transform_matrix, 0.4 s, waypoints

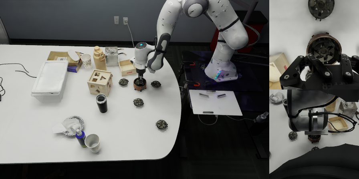R 528 6 67, -1 0 -100, -2 100 0, 58. Camera 533 977 1140, 3 -64 -77, -100 -4 0
matrix: -1.000 -0.023 -0.012 0.528 -0.023 1.000 -0.002 0.006 0.012 -0.002 -1.000 0.067; gripper: 0.058

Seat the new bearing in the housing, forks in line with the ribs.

matrix: -1.000 -0.023 -0.008 0.531 -0.023 1.000 -0.001 0.006 0.008 -0.001 -1.000 0.063; gripper: 0.018
